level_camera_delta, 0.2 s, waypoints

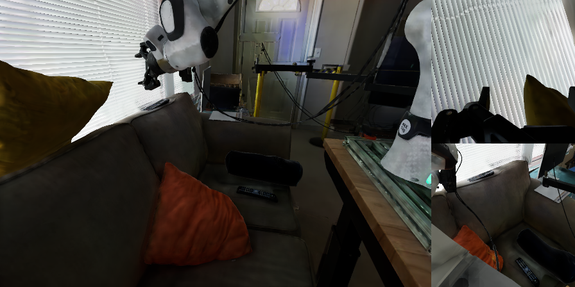R -272 67 784, -76 25 60, 9 95 -29, 88. Camera 696, 1 40 91, 100 -2 0

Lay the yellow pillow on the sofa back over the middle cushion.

R496496502501499500501
